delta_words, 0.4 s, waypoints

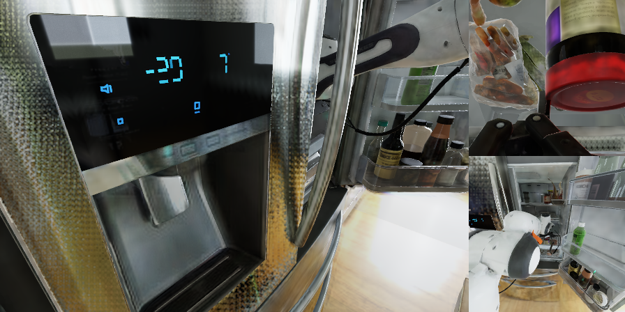R 119 296 796, -33 90 30, -67 0 -74, 63. Camera 498, -1 43 90, 100 3 0

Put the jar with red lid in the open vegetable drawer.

R left 16 down 58 away 14 tipleft 1 close 40
